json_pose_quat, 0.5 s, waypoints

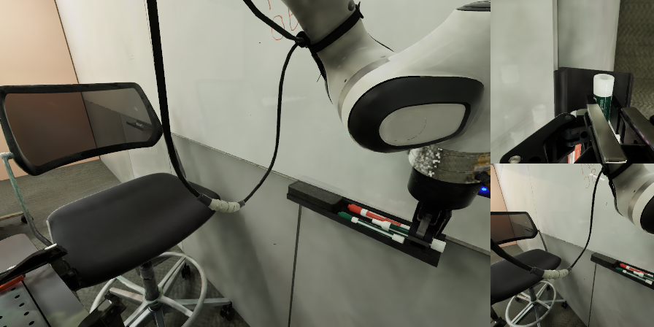R 599 -445 36, 33 -5 -94, -93 18 -33, 18. Camera 169 -375 306, 75 55 -38, 59 -81 -1
{"arm": {"position": [0.599, -0.445, 0.036], "rotation": [0.112, -0.630, 0.759, -0.125], "gripper": 0.018}}

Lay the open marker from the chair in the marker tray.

{"arm": {"position": [0.602, -0.450, 0.036], "rotation": [0.111, -0.628, 0.759, -0.135], "gripper": 0.000}}
